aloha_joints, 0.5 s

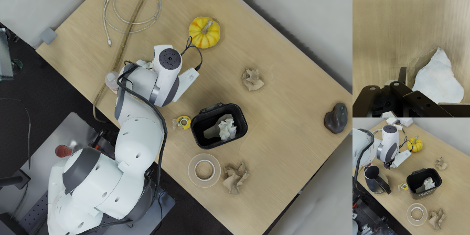R joints 131 -26 -126 -131 -21 142 -71, 515 76 27, -6 11 -99, -100 -1 6, 80. Camera 333 -157 1354, 8 7 -99, 65 -76 0
[2.293, -0.447, -2.201, -2.279, -0.365, 2.480, -1.242, 0.91]

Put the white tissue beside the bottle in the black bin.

[2.310, -0.504, -2.224, -2.257, -0.382, 2.492, -1.239, 0.11]
